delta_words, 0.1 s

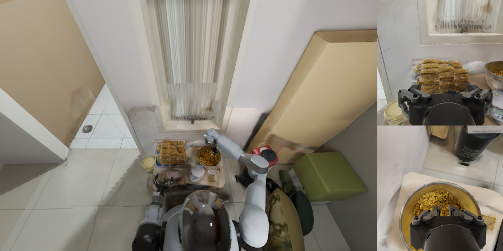R 197 1180 669, 16 98 6, 26 2 -97, 20. L -189 1128 477, 11 29 95, 99 2 -12, 102. Camera 1312, -1 77 64, 100 2 0

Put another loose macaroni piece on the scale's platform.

R right 2 down 35 near 1 tipnear 1 cw 4 tipleft 2 open 1
